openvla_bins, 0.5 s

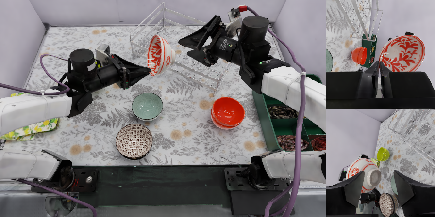R 74 -187 625, -71 -49 51, 44 26 86, 65. L -53 -119 646, 78 -42 46, 12 -63 -77, 3. Camera 706, 0 -50 -87

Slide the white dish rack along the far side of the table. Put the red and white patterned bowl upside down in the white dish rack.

130 143 102 97 77 183 219 132 122 128 134 159 115 0
